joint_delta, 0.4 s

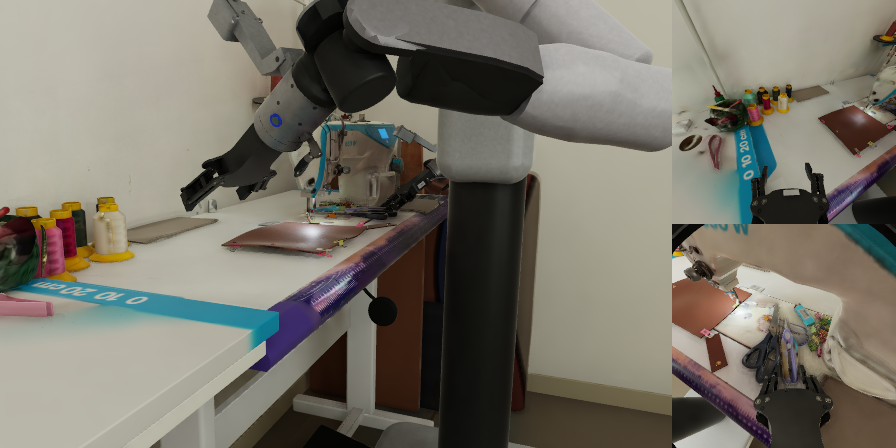R joints -50 100 -31 -117 57 -36 -23, 261 -298 13, 70 35 -62, 45 -89 1, 37. L joints 45 17 -58 -118 -14 26 -69, 257 424 135, 75 -32 -58, -38 -93 3, 70. Camera -122 987 224, 37 -91 -19, -93 -37 0

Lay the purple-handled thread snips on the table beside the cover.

R501494499506500494508463
